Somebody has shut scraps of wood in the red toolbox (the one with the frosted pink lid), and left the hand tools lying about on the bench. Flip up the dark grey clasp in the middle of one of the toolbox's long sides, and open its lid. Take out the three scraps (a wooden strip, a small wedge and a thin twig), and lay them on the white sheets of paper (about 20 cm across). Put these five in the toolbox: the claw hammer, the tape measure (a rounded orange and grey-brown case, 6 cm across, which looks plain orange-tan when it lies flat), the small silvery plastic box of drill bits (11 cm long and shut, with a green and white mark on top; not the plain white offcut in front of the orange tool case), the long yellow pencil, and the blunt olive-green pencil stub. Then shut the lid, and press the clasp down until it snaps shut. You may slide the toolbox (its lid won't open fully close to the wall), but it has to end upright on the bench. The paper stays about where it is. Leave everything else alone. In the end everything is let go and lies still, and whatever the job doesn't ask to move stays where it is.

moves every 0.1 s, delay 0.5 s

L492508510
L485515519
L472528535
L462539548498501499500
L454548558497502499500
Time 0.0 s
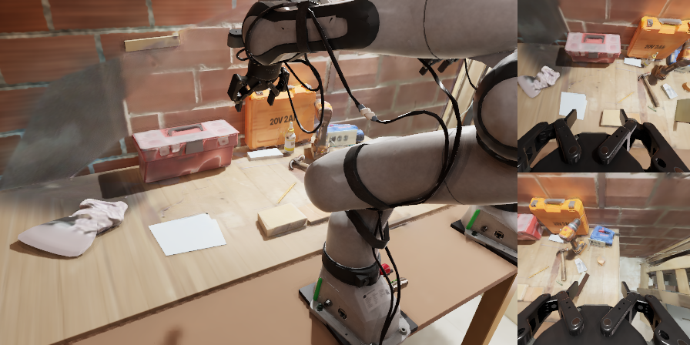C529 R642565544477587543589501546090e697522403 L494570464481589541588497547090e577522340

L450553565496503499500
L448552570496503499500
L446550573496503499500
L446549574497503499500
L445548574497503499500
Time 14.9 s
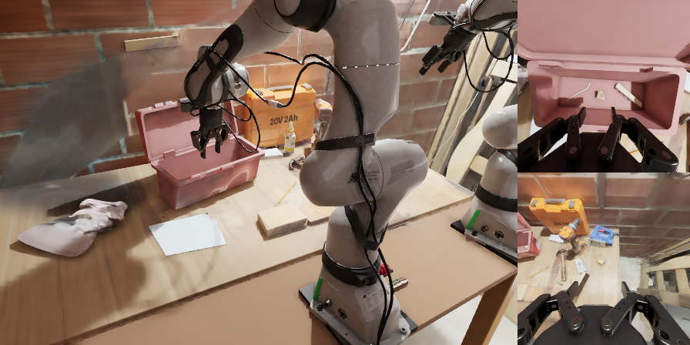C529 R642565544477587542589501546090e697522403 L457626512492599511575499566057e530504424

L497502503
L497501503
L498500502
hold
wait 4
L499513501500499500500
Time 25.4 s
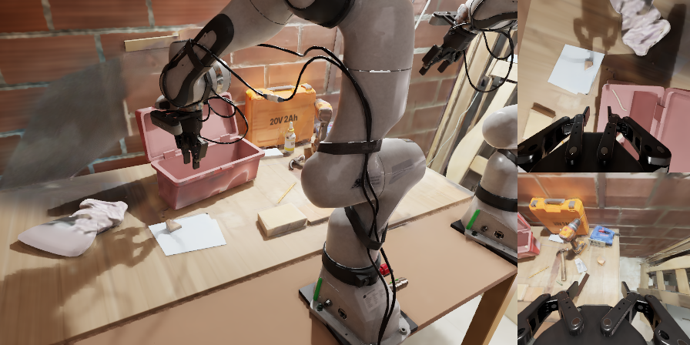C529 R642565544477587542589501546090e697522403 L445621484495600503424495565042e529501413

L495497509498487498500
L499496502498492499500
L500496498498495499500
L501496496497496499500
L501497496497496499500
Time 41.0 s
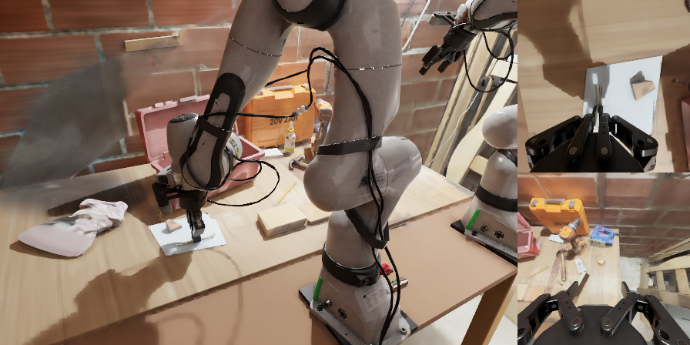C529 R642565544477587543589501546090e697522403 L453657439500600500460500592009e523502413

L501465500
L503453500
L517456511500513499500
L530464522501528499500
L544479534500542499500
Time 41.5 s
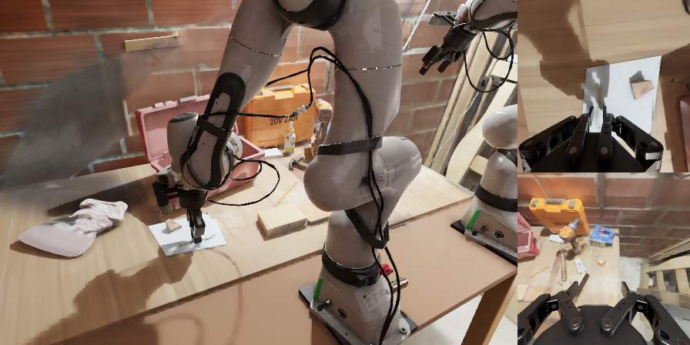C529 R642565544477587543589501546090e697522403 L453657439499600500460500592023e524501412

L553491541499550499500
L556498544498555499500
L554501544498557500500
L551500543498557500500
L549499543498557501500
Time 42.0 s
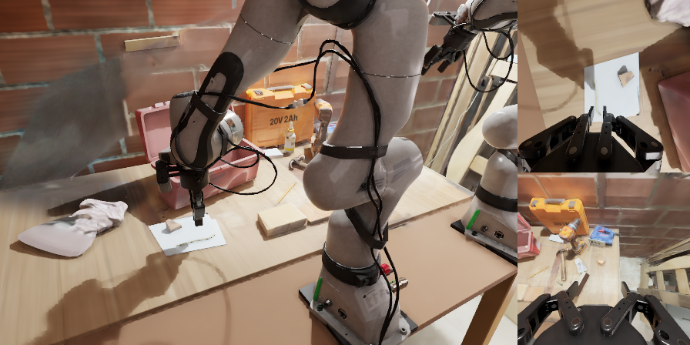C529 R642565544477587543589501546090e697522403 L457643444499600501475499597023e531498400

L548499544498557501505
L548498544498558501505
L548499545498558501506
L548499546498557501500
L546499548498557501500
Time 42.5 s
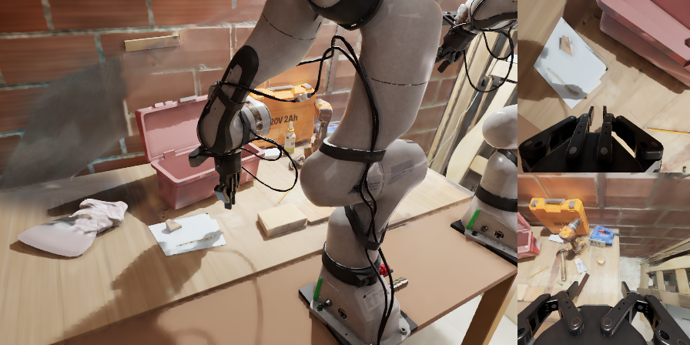C529 R642565544477587543589501546090e697522403 L478642462501600502543498590023e536496396

L545500550498557500500
L544502551498555500500
L543505550497553500500
L535508544496545501500
L529509539495538501500
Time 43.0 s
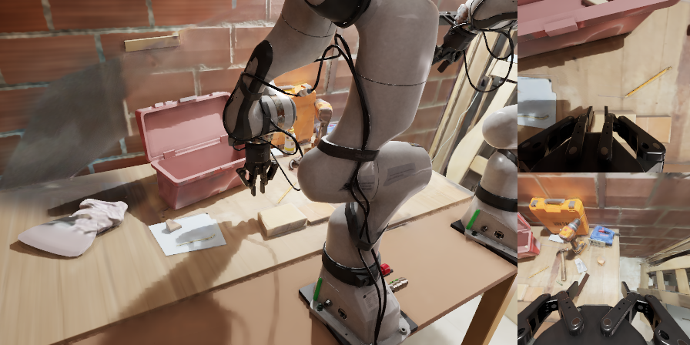C529 R642565544477587543589501546090e697522403 L499642478501600502593499537029e539496400

L519509530495528500500
L512509523496520500500
L505508516496512500500
L501508510496506500500
L499507507496503499500
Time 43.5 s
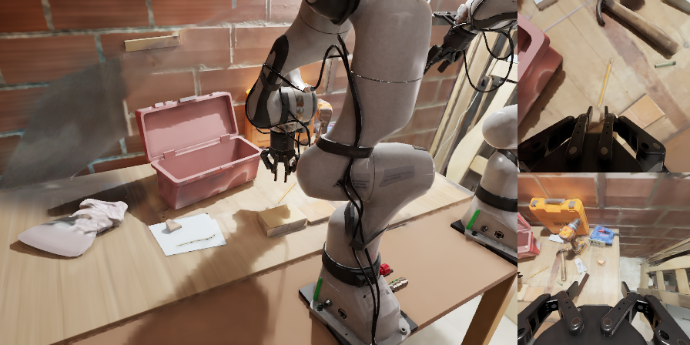C529 R642565544477587543589501546090e697522403 L518640494501600503596500471029e542497405

L499507506496502499500
L498507506497501499500
L498507507497501500500
L498507506
L499506505
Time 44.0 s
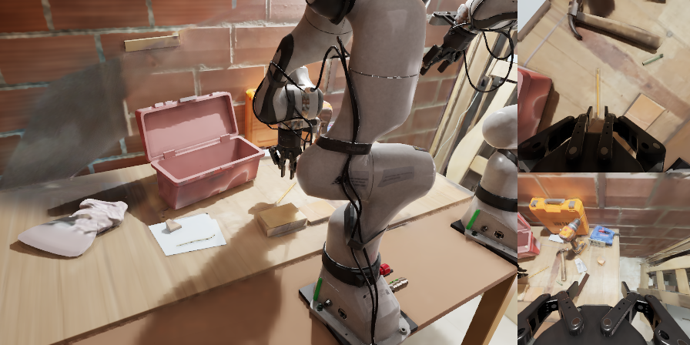C529 R642565544477587543589501546090e697522403 L522640499500600502588501452029e543498410

L500504503
L501501502
hold
L501497498
L501497498
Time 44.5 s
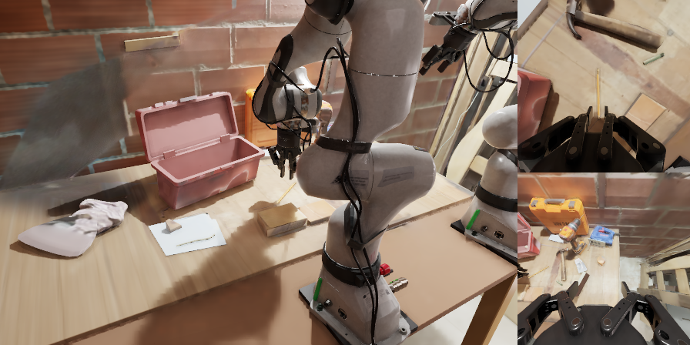C529 R642565544477587543589501546090e697522403 L522641500500600500587500451029e543498412

L501497498
L501497498
L501497497
L501497498
L501497497
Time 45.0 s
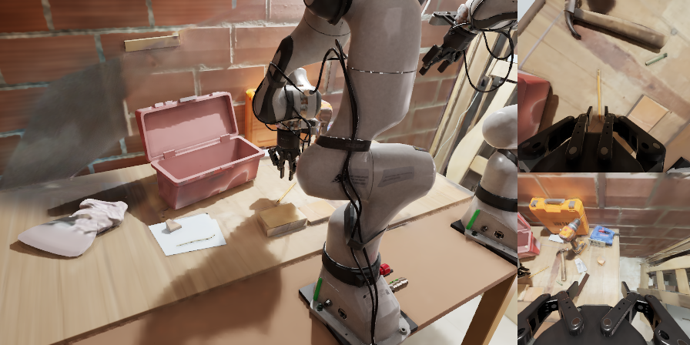C529 R642565544477587543589501546090e697522403 L522643502500600499587499450029e543499415

L501498497
L501498497
L500500497
L500500497
L500501498
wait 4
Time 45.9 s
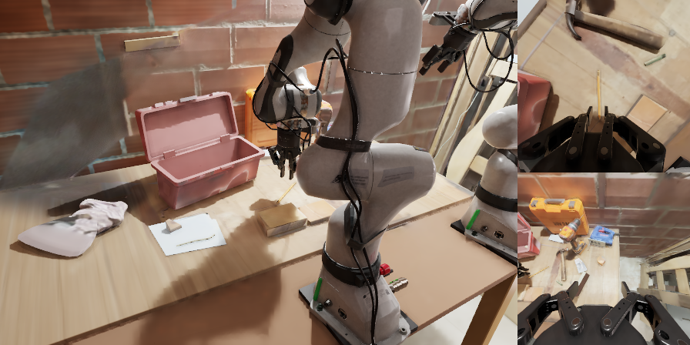C529 R642565544477587543589501546090e697522403 L522642501500600499587499450029e543499414

L500512506
L502525511500499500500
L502534512
L502542512
L501542511
L499538510
L498530510
L497523511
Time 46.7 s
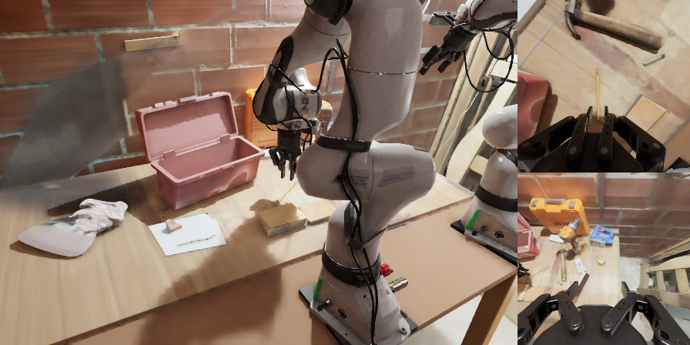C529 R642565544477587543589501546090e697522403 L523643501501600500587499451029e543499415

L497518511
L497515511
L497513511
L497513510
L497512510500500500492
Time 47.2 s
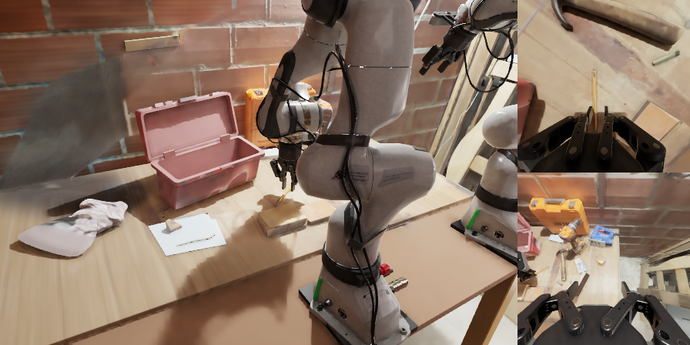C529 R642565544477587543589501546090e697522403 L524654501501600499588499452029e544502424

L496513510500500500492
L496512510500501500492
L496513510
L496513510
L496513510
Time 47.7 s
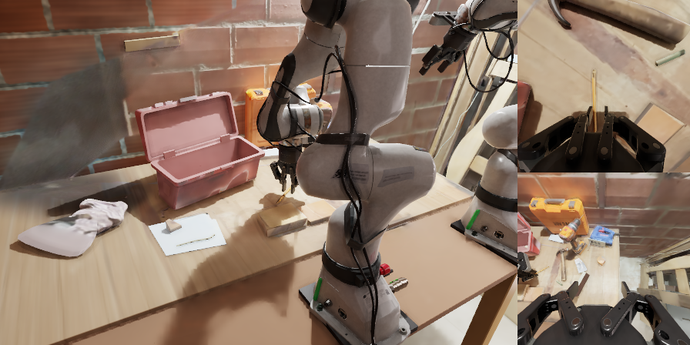C529 R642565544477587543589501546090e697522403 L524656502501600499588499452029e544503426

L497512510
L497512510
L497511510
L496511510
L496510508
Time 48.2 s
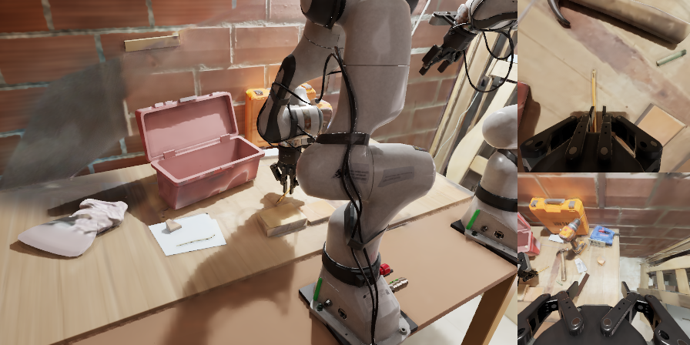C529 R642565544477587543589501546090e697522403 L524657502502600499588498452021e544503427

L497508506
L499506503
L500503501
L501503499
L501503498
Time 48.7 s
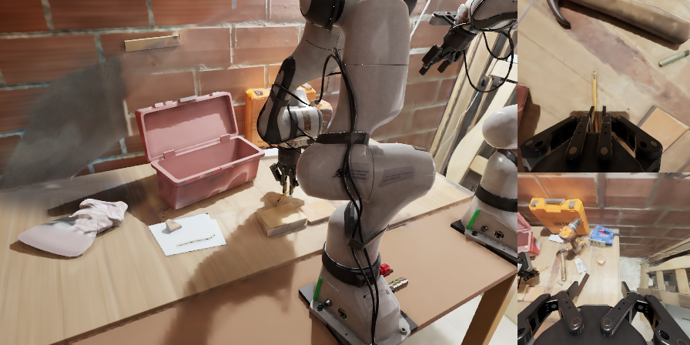C529 R642565544477587543589501546090e697522403 L524658503501600499587498452021e544504429

L501503497
L501501497
L501500497
L501500497500500500492
L501499497500500500492
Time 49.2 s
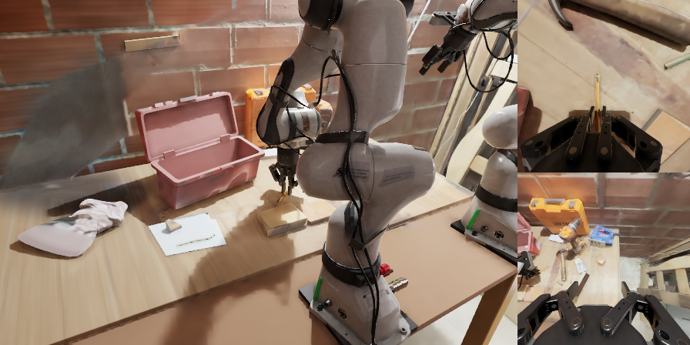C529 R642565544477587543589501546090e697522403 L523659505501600499587499451021e543505431

L501499497500500500489
L501499497
L502499497500500500488
L502499496500500500491
L502499496500500500491
L502499496499500500494
L502499496499500500494
L502499496499500500494
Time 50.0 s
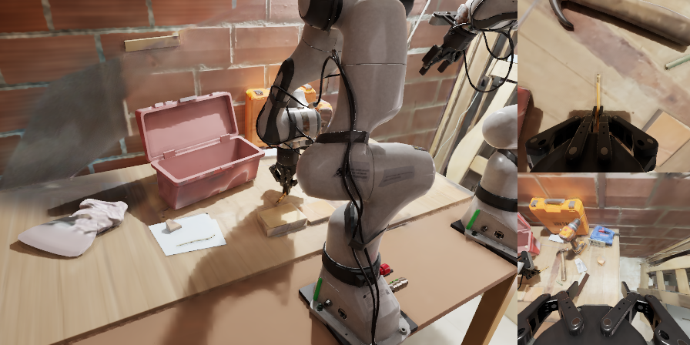C529 R642565544477587543589501546090e697522403 L523659505501600500587499451010e543505431

L502499496
L502499496
L502499496
L502499496
L502499496
L502499496
L501484497
L501468498
L487447503500504500494
L471429509502508501494
L444426515503516500494
L423430519503523500494
L409440520502528500494
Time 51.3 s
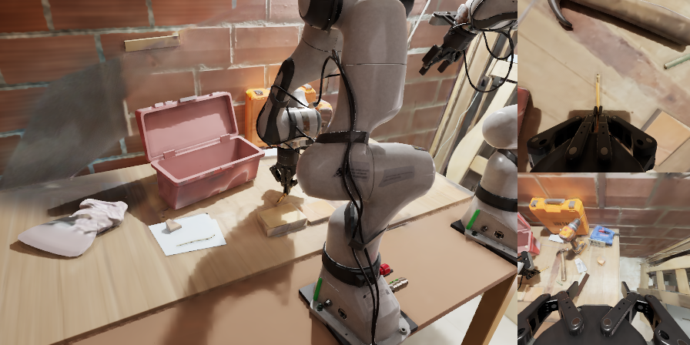C529 R642565544477587543589501546090e697522403 L523659504501600498587498451007e543505430

L404449521502530501494
L405454524501530501494
L407456526501531501494
L407458529500531500494
L406460531500530500494
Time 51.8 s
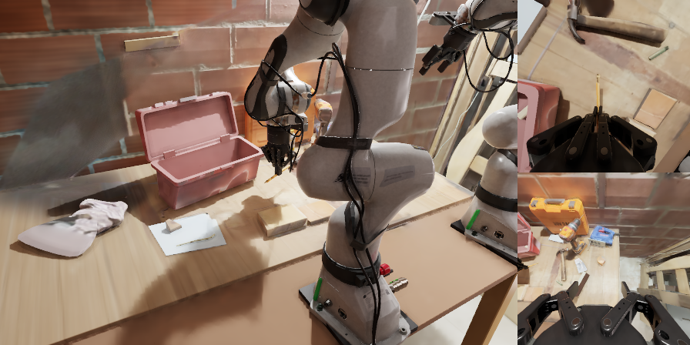C529 R642565544477587543589501546090e697522403 L512639506503600499577497437007e541500418

L411479531500533499494
L416498530500536499494
L440531524500531499494
L462556520500525499494
L481569516500515499494
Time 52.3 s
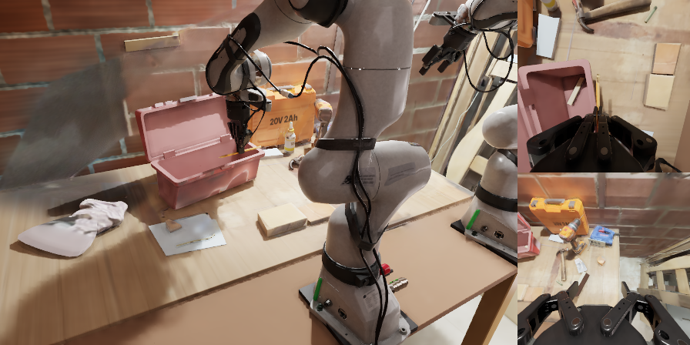C529 R642565544477587543589501546090e697522403 L480621510503600499547498412007e535501419

L490570516501508500494
L491560513502503501494
L490552511503501501494
L489541508503501501494
L489533506503500501494
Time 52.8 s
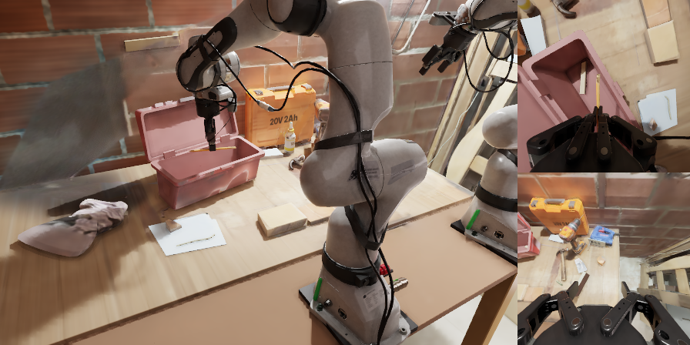C529 R642565544477587543589501546090e697522403 L459625514504600497510496401007e527509431

L490524505503500500494
L491518505503500500494
L491514504
L492512504
L492511504
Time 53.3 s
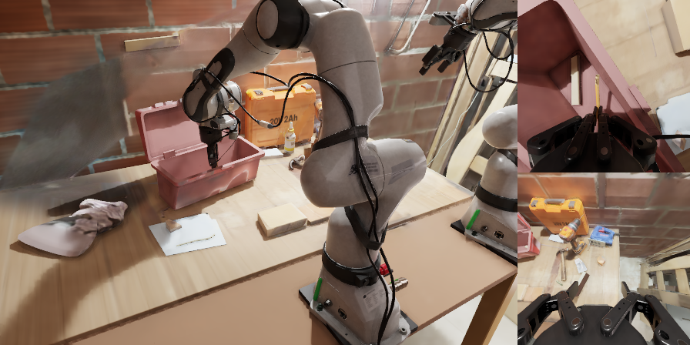C529 R642565544477587543589501546090e697522403 L459647517504600495505495400007e522517441

L492512503
L492514503
L492515503
L493514503
L493513502
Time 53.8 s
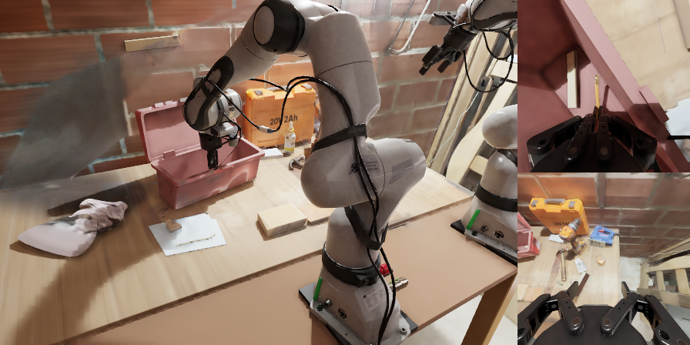C529 R642565544477587543589501546090e697522403 L459652517504600496505496400007e521519443

L493513502
L493513502
L493513502
L493513502
L493513502
L493513501
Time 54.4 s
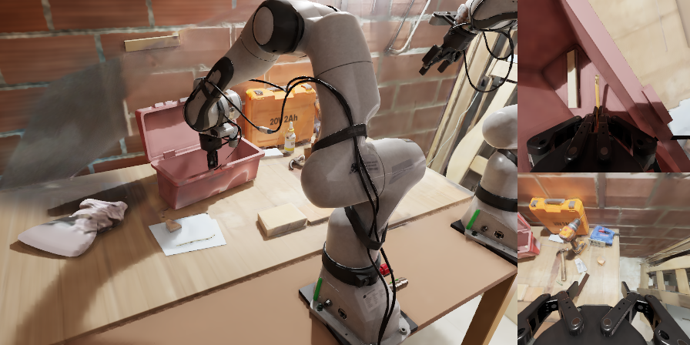C529 R642565544477587543589501546090e697522403 L459653517503600497505496400007e520520444

L493508502
L493504502
L493500503
L492496503
L492500503
L492503503
L492505503
L492508503
L492509503
L492510503
L492511503
L492512503
L492512503
L492512503
L492512503
L492512503
L492512503
L492512503
L492512503
L492512503
L492512503501500500515
L492512503501500500515
L492512503501500500515
L492511502501500500506
L493499500
L493489499
L493473499
L493457500
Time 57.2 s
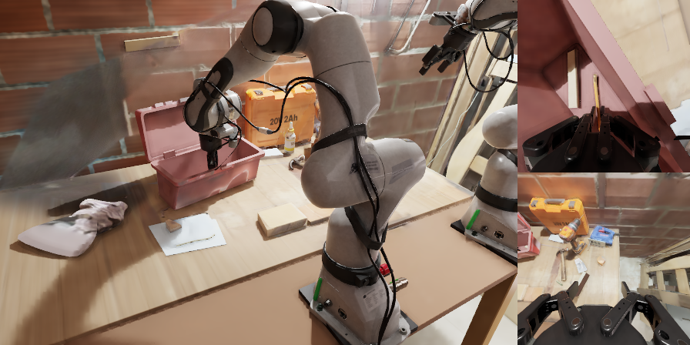C529 R642565544477587543589501546090e697522403 L459653518503600497505497400019e520520444

L495432502
L495414504
L511420516504505502515
L526435526506509503515
L535461530506510504523
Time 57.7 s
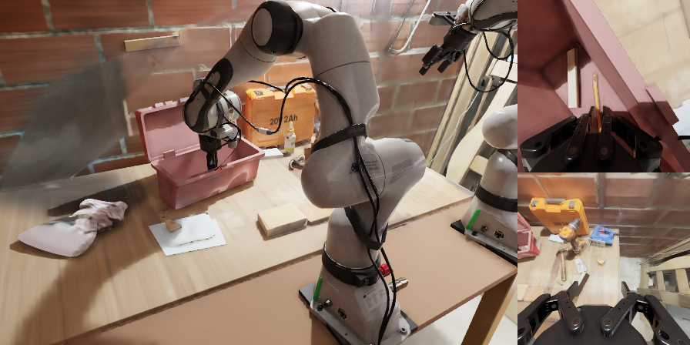C529 R642565544477587543589501546090e697522403 L458653518503600497505497400022e520519443

L538483529505511504511
L527495519504508504512
L514498512504506504500
L502496504503503504500
L495493501502502504500
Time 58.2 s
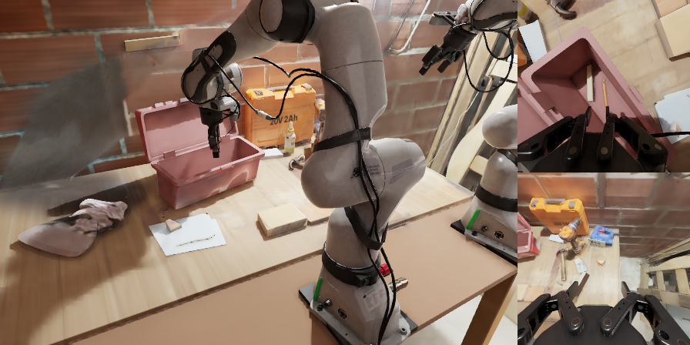C529 R642565544477587543589501546090e697522403 L463629524505600502501502400035e524512436

L493491499502501504500
L493491499501501503500
L493491499501501503500
L493491499501501503500
L493491499501501503500
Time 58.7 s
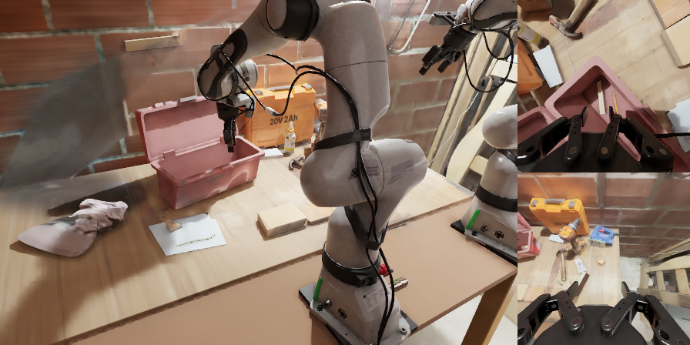C529 R642565544477587543589501546090e697522403 L474629531504600505493505400049e528511435

L495493498
L497496498
L498499498
L499502498
L499502499
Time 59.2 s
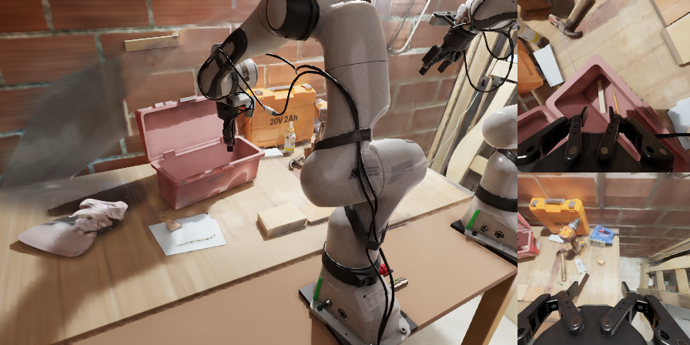C529 R642565544477587543589501546090e697522403 L473628532503600506492506401049e528510435

hold
hold
hold
hold
hold
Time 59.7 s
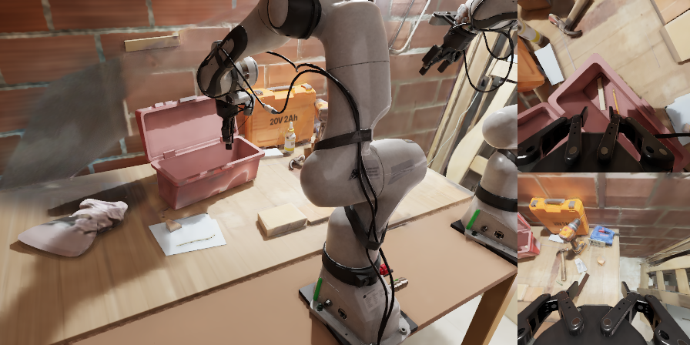C529 R642565544477587543589501546090e697522403 L472626531501600506491506401049e528510434

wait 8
L500514503
L501527503500499499500
L502543504
L504557505499498497500
L505558506500498497500
L506555507500498497500
L506544508501498497500
L506535508502498497500
L505525508502498496500
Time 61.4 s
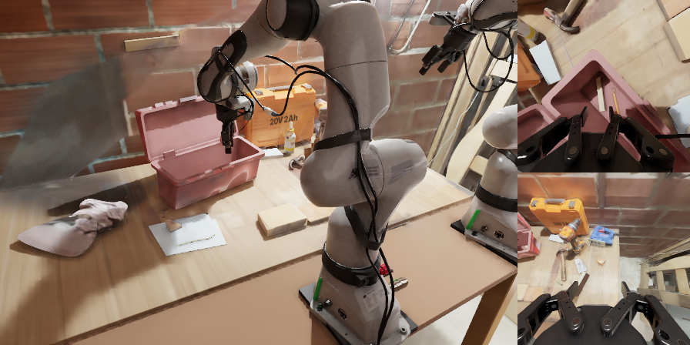C529 R642565544477587543589501546090e697522403 L472632531501600506491506401049e527511436

L504520507502498496500
L503516507502498496500
L503514508502498497500
L503512508502498497500
L504511508502498497500
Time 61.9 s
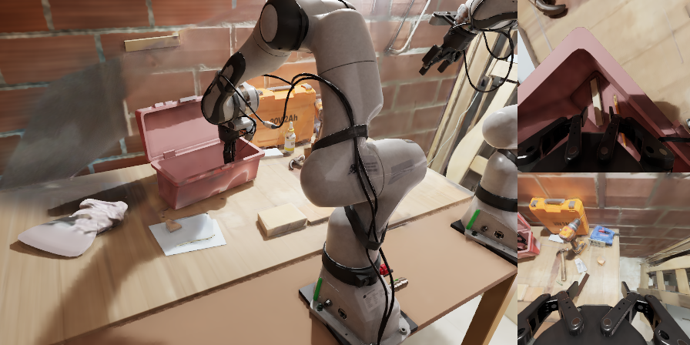C529 R642565544477587543589501546090e697522403 L473649531500600504491504400049e525518443

L504510508502498497500
L504510508502498496500
L504509508502498496500
L503508508502498496500
L503506508502499497500
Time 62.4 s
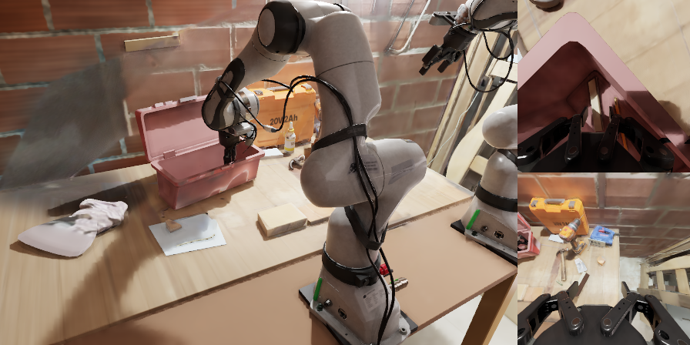C529 R642565544477587543589501546090e697522403 L473653531500600504491504400049e524520445

L503506508502499497500
L503505507502499497460
L503505507502499497460
L502505506502499497460
L501504504501500498468
